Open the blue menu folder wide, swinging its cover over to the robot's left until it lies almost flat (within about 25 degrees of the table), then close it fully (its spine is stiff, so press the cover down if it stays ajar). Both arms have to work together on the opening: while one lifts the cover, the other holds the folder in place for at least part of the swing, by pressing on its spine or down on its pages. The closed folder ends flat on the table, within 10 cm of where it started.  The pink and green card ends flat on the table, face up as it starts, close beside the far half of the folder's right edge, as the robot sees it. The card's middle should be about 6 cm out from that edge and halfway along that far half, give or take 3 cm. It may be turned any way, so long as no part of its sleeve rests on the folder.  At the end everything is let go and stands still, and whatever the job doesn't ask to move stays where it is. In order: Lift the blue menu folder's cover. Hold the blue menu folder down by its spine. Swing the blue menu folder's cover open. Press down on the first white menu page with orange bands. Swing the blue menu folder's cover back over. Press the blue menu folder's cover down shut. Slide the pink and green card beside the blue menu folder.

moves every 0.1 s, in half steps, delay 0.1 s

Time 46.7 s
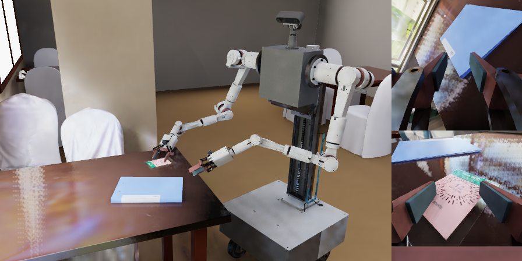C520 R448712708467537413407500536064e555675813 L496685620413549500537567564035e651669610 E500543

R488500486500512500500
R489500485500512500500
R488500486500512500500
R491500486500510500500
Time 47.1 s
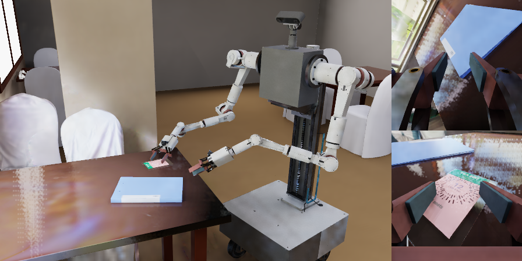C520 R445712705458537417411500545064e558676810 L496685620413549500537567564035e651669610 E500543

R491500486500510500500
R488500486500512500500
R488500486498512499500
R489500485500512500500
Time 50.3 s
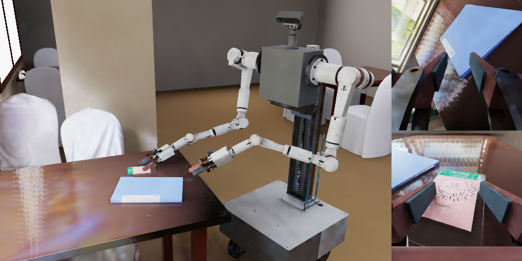C520 R425712687418537457453500589065e572672758 L496685620413549500537567564035e651669610 E500543

R496500495
R499500494500502500500
R497500498
R498500496498502499500
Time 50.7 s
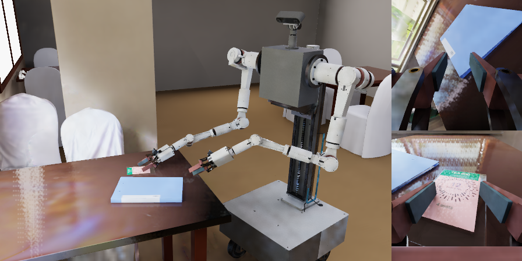C520 R425712686417537459455500589065e572671755 L496685620413549500537567564035e651669610 E500543

R497500498498504499500
R498500496
R498500496500504500500
R496500495
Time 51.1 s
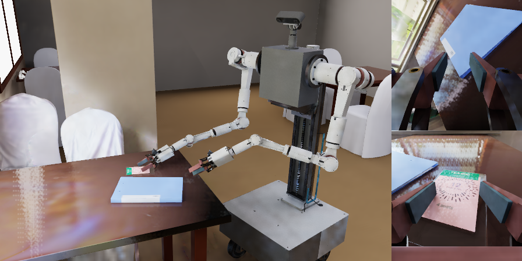C520 R424712685416536461458500591065e572670753 L496685620413549500537567564035e651669610 E500543

R498500493e497498498
R498500496500504500500e497498498
R497500498
R498500496
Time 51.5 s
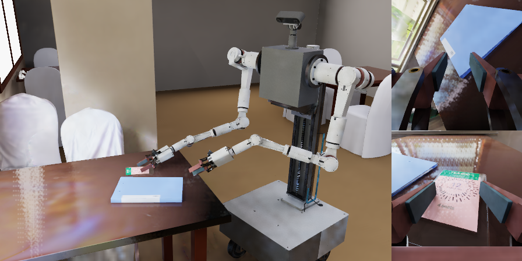C520 R423712684415536463460500592065e572669751 L496685620413549500537567564035e651669610 E500543

hold
hold
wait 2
R500502497
R499504494
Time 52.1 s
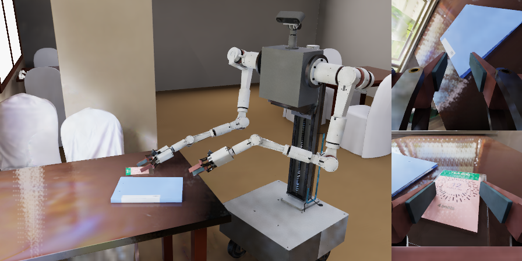C520 R423712684415536463460500592065e572669750 L496685620413549500537567564035e651669610 E500543

R499502494
R499500494
R499500494
R501502496
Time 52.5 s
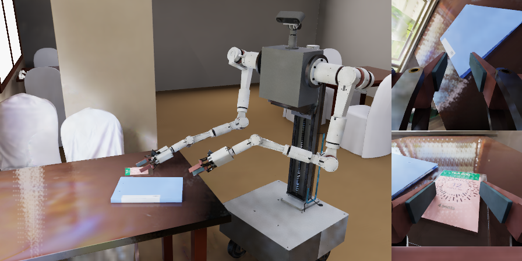C520 R422712683414536463460500592065e571668750 L496685620413549500537567564035e651669610 E500543

R502500494
R499502494
R499502494
R501500496
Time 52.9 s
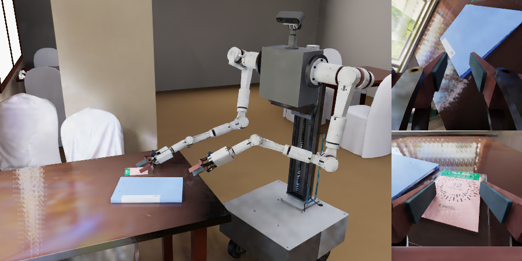C520 R422712682414536463460500592065e571668749 L496685620413549500537567564035e651669610 E500543

R501500496
R501502496
R499500494
R499500494
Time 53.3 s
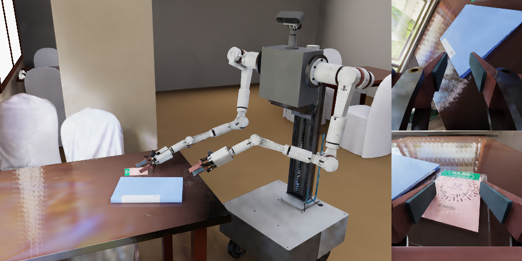C520 R422712681414536463460500592065e570668748 L496685620413549500537567564035e651669610 E500543

R501502496
R501502496
R499500494
hold
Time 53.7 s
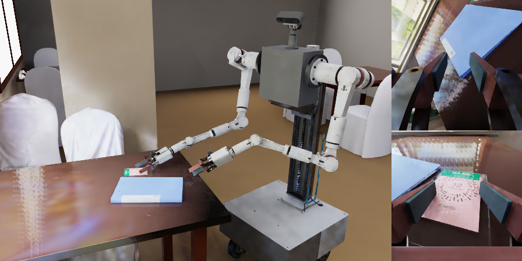C520 R422712680414536463460500592065e570667748 L496685620413549500537567564035e651669610 E500543

Re496504509
Re496504509
hold
hold
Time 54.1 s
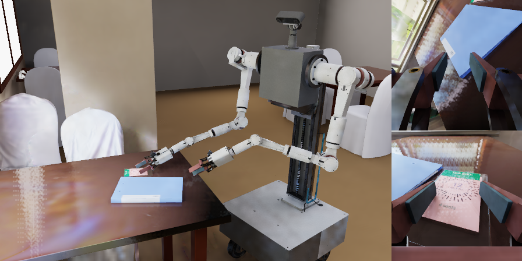C520 R422712679415536463460500592065e570668748 L496685620413549500537567564035e651669610 E500543

hold
hold
R500486500500500500513 L501492496500500500540
R500472500500500500513 L502484491500500500540
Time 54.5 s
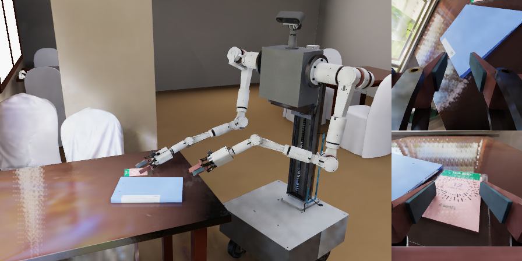C520 R422712680415536463460500592066e570667748 L496685620413549500537567564040e651669609 E500543

R508454503500500500510 L499474484502500501531
R515442506 L500466480500500500513
R528432516 L499458474
R542432524 L497452473
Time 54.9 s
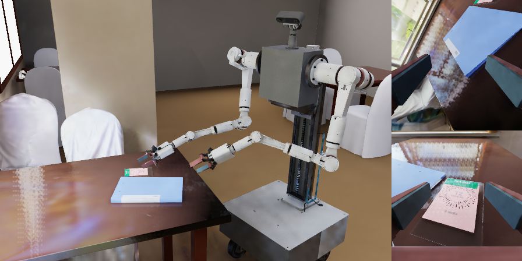C520 R425703680415537462459500591076e576666745 L496679616413549500538567564077e650667605 E500543

R551432528 L499450472
R555436533e555506526 L500450470
R530464520e528510526 L499470482
R507492508 L499492494
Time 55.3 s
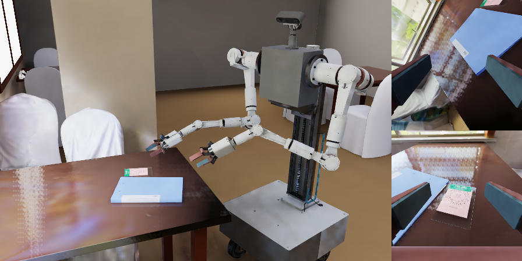C520 R436689686415537462459501591076e587665745 L496669611413549500537567564077e648663599 E500543

hold
hold
hold
hold
hold
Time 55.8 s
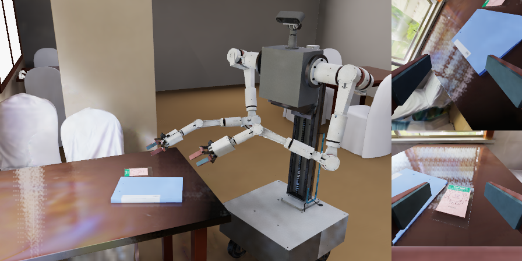C520 R436689686415537462459500591076e588665746 L496668610412548500537567564077e647663599 E500543

hold
hold
hold
hold
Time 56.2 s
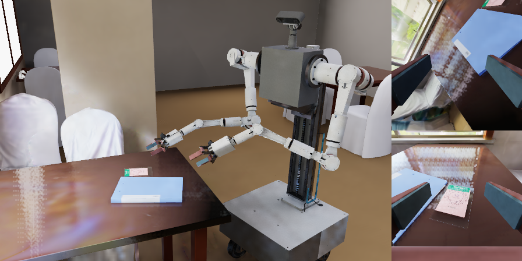C520 R436689686415537462460500592076e588665747 L496668610412548500537567564077e647663599 E500543

hold
hold
hold
hold
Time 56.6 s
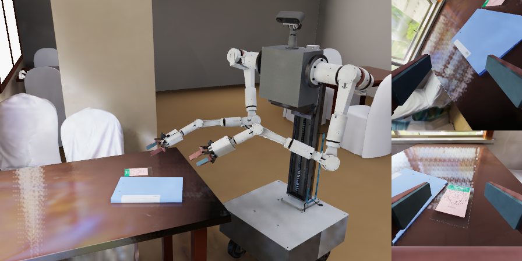C520 R436689686415537463460500592076e588665747 L496668610412548500537567564077e647663599 E500543

done
